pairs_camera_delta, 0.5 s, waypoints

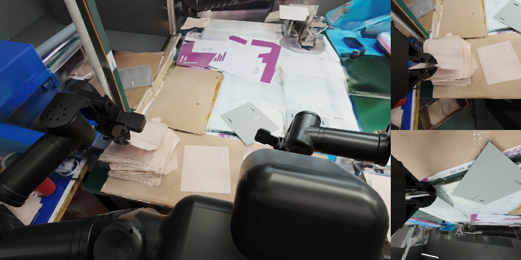R 399 25 937, 37 -18 91, 28 -91 -30, 6. L -255 35 798, 6 46 88, -28 86 -43, 9. Camera 802, 0 -62 -78

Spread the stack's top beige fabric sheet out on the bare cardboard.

R: position x=+2 y=-22 z=-19 rotation rx=+10.2 ry=+3.7 rz=-3.2 grip=-6 | L: position x=+30 y=-49 z=-41 rotation rx=+5.5 ry=+6.3 rz=+4.6 grip=-9
